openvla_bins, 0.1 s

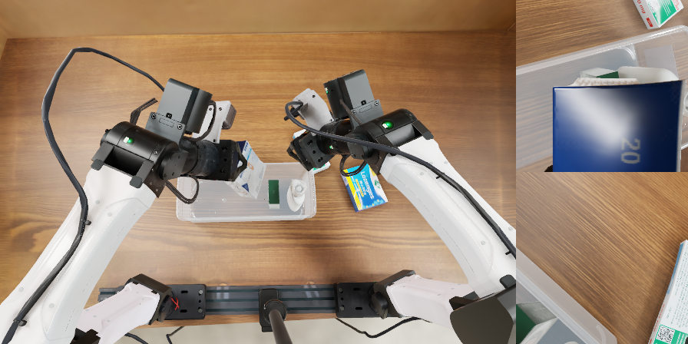R 95 -61 656, -39 -3 92, 75 -59 30, 66. L -46 -16 590, 46 6 89, 88 6 -46, 37. Camera 788, 0 -30 -95

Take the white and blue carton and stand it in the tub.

132 126 133 120 136 132 173 126 131 128 130 117 126 90
